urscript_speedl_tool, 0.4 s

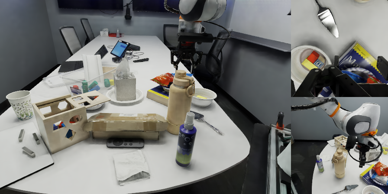R 187 243 771, 1 100 -3, -100 2 2, 67. Camera 450, 1 44 90, 100 -3 0

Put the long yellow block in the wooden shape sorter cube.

speedl(in_tool([-0.136, -0.180, 0.112, 0.03, -0.11, 0.88]), a=5)
rq_move(62)
